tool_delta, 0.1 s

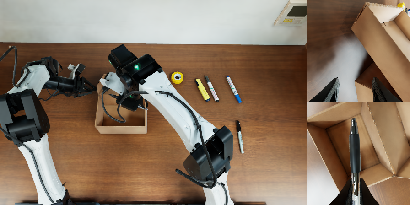R -82 645 309, -25 96 13, 40 -2 92, 9. L -257 786 426, 79 61 10, 62 -78 -9, 40. Camera 835, 1 90 43, 100 -1 0

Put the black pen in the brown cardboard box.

R521489537503496497491 L500500500500500500501
